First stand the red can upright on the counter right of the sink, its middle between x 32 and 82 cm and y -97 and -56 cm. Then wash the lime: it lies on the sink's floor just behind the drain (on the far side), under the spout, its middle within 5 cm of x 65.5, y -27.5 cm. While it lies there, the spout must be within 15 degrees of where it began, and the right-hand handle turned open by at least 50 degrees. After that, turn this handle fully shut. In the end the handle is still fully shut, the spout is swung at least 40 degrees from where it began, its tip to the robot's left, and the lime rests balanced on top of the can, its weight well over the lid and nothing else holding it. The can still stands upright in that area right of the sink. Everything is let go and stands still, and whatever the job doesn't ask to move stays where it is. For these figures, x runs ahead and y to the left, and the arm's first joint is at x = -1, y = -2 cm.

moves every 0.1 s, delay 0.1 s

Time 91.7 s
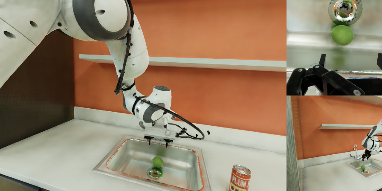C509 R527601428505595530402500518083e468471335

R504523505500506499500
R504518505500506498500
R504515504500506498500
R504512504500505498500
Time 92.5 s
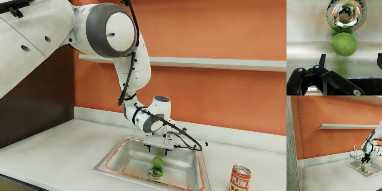C509 R527612429505595530402498522083e472478339

R503507502500505498500
R503505502500504498500
R503502502500504498500
R503500501500504498500
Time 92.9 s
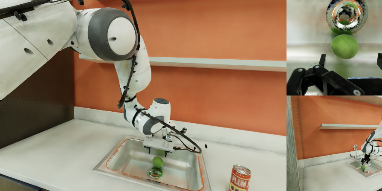C509 R527614430505595530403498522083e472479340

R503500501500504498500
R502500500500504498500
R501500500500503498500
hold
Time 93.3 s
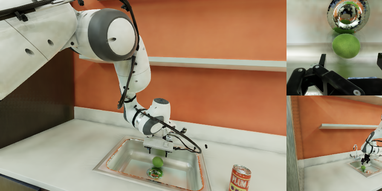C509 R528614430507595530403499524083e472480341

hold
R500500498
R500500497
R499500497
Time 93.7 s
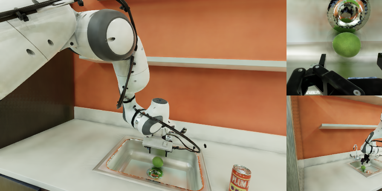C509 R528614431508595530403500526083e471480342

R498500498
R498500498
R498499499
hold
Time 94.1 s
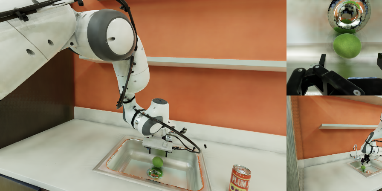C509 R528615430508595529403500526083e471480342

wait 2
R500511503
R501521506
R501529509
R503533511
R505528513
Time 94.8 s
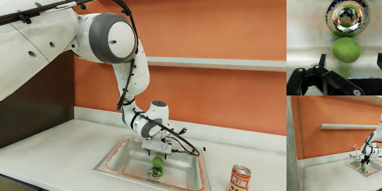C509 R528617430508595529403500526083e471481342

R507524514
R508519513
R508517512
R508515511
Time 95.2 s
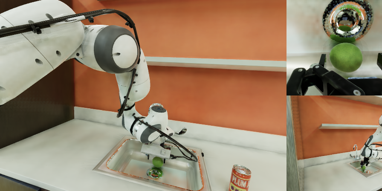C509 R527624431507595529404499526083e473487345

R508515511
R508515510
R508515510
R508514509
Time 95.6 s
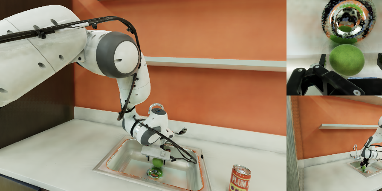C509 R527627432507595530404499526083e474489346

R508511508
R508508507
R507506507
R507505506
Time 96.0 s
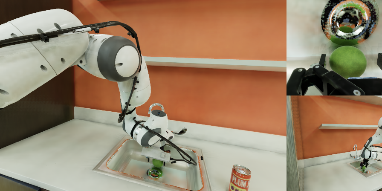C509 R528629433507595530404499526083e474491346

R505505505
R503504503
R502503502
hold
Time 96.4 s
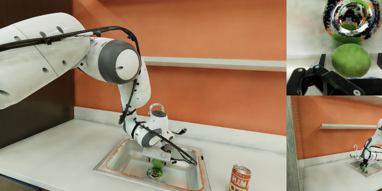C509 R529630435508595530404500526083e474493347

hold
R500499498
R499499498
R499499498
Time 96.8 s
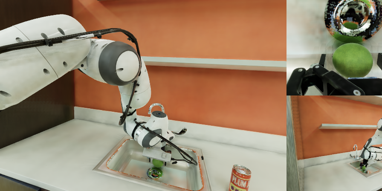C509 R529631435508595530403500526083e474494348

R498499498
R498499498
R498499498
R498499498
R499499498
R499499498500500500460
R499498499500500500460
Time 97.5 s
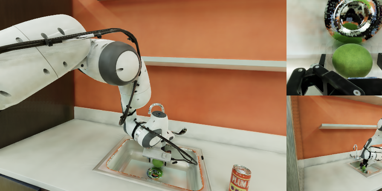C509 R529631435508595530403500526083e474494348

R499498499500500500460
R499498499500500500460
R499499498500500500460
R499500498500500500460
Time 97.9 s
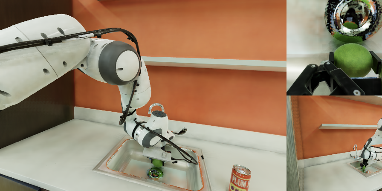C509 R529630435508595530403500526057e474493348

R499500498500500500460
R499500498500500500460
R499500498
hold
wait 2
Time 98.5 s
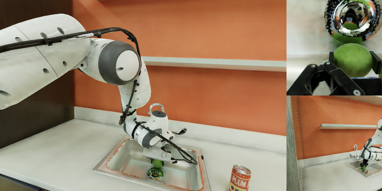C509 R529630435508595530403500525057e474493348

R503483496
R507467493
R512445489
R514428485
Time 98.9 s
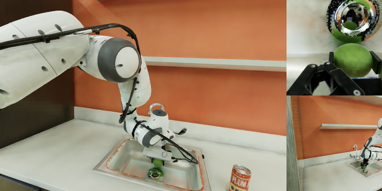C509 R530627433509595530403501526057e474490346

R517422479500502501490
R518423474500503502490
R518436471500505502490
R517450471500506502490
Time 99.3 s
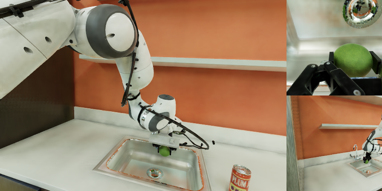C509 R538607427510595529404502529057e471478339

R518463471501508502490
R520471472501510502490
R522474473501511502490
R525474473502512502490
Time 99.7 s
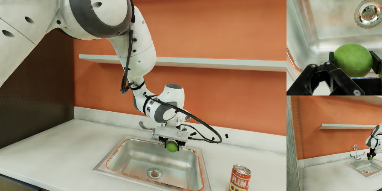C509 R545596417512595527407502535057e469469332

R526473474502512502490
R526473474502513502490
R526472474502513502490
R526472475502513502490
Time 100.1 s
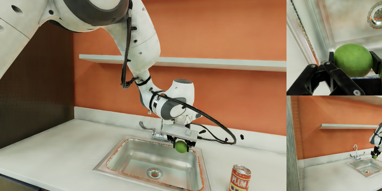C509 R552590408515595526410502544057e469466328

R526472475502513502490
R527472475502513501490
R527472476502513501490
R527473477502512501490
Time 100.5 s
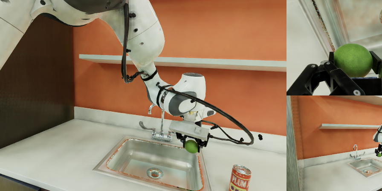C509 R562583396518595524417502556057e467463324

R528473477503512502490
R530473478503512502490
R531472479503512502490
R534475479503511501490
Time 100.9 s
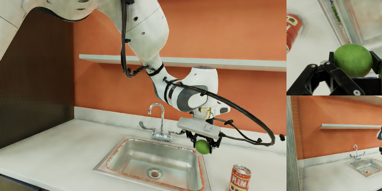C509 R570577386521595521424502565057e466461321

R535477480503510501490
R536480480503509501490
R537486479503506501490
R536490482503504501490
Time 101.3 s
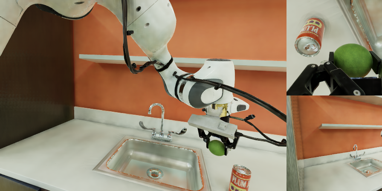C509 R578572375523595519430503571057e467460318

R534494486503502501490
R531498491503500501490
R526499500503499501490
R524500503503498500490
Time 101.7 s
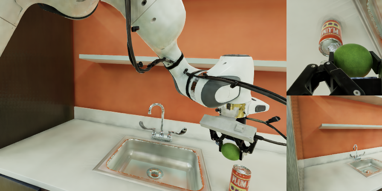C509 R585570366523596518433502574057e469461315

R522500505503498500490
R521499505503498500490
R520499505503498500490
R520499505503498500490
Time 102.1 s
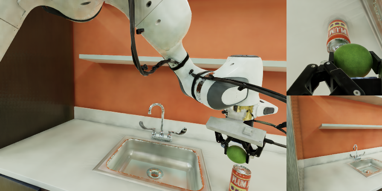C509 R588570363523596518433502574057e471462315

R519499506503498500490
R519499506503498500490
R518498506503498500490
R516498508503498500490
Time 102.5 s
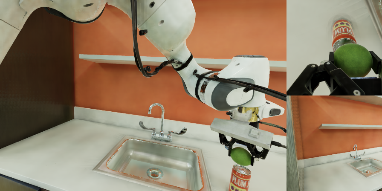C509 R590571361523596518433502574057e472463314

R514498510503498500490
R513498512503498500490
R512498513503498500490
R512498512503498500490
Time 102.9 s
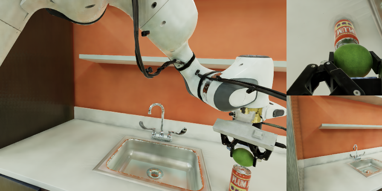C509 R591571361522596519433501574057e473464314

R510497510
R507496507
R503496504
R500497502
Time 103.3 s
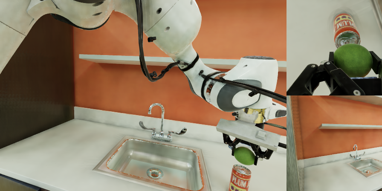C509 R594571363522595521432500573057e475466315

R498498500
R498499499
R498500498
R498500498
R498500498
R498500498
R498500498
R498500498
R498500499
R498500499
R497500499
R498500500
R498499500
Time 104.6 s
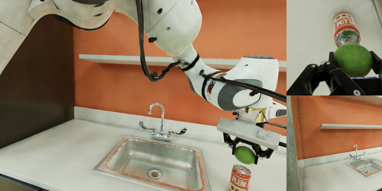C509 R594570363522595521432499573057e475466315

R498504499
R498508499
R498511498
R500511499
R502510499
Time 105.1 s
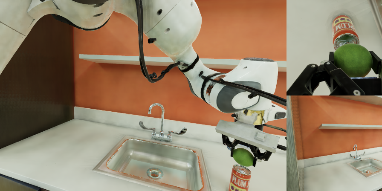C509 R593572363521596521432499573057e475466315

R504511500
R505511501
R506512502
R507510502
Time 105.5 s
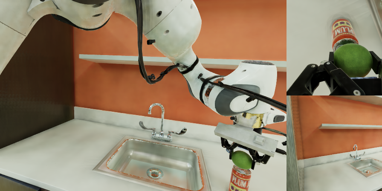C509 R592575362520596521432498573057e475466315

R508508502
R508506502
R508504502
R508504502
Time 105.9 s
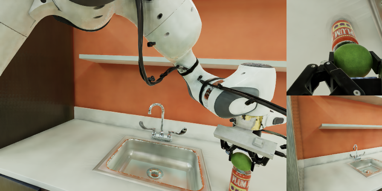C509 R592576362520596521432498573057e476466315

R508504502
R507504502
R505503502
R504501501
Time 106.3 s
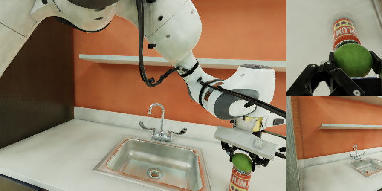C509 R593577362522595521432499573057e476467315

R503500501
R502500501
R502500501
hold
hold
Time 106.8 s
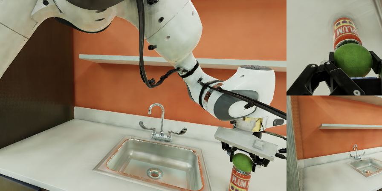C509 R593577363522595521432500573057e477467315

hold
R500500500499500500526
R499500500499500500526
R499500500499500500526
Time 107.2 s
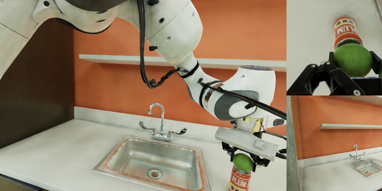C509 R594577363522595521432500573061e477468315

R499500500499500500519
R499500500499500500510
hold
hold
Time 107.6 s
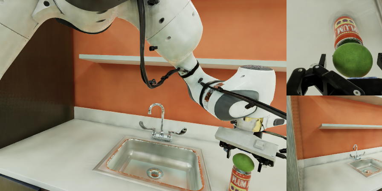C509 R594577363523595522432500573083e477468315

hold
hold
hold
R499500498
R499500497
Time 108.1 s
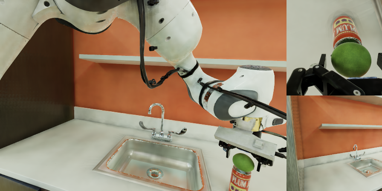C509 R594577363523595522431500573083e477468316

R499500497
R496486495
R492471492
R487455490
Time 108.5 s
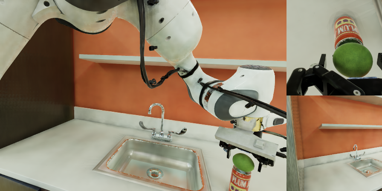C509 R594576363523595521431501573083e476467315

R482443487
R479445487
R477453487
R479472491
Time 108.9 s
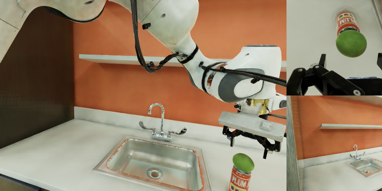C509 R594562360524595521431501573083e471462313

R482488494
R486498496
R488502497
R490501497
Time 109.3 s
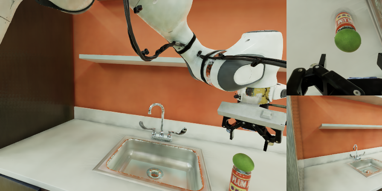C509 R591556359523595521431501573083e468459312

R491500498
R492498498
R494497499
R496497499
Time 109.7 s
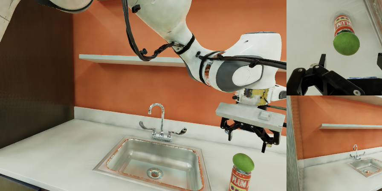C509 R590557358523595521432500573083e467458312

R498498499
hold
hold
R501502501
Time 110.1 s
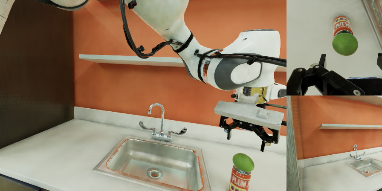C509 R588556358523595521432500573083e466457311

R502501501
R502501501
R502501501
R502501501
R502501501
R502501501
R502501501
R502501501
R502501501
R502501501
R502501500
R502500500
R502500500
R502499500
R502499500
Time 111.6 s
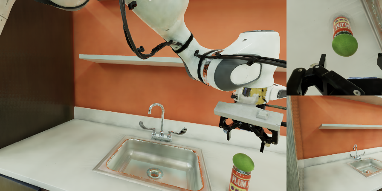C509 R588557358522595521432500573083e466457311

R502499500
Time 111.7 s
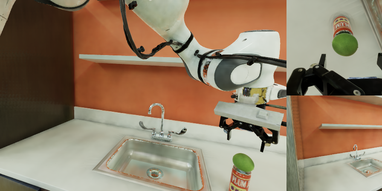C509 R588557358522595521432500573083e466457311

done
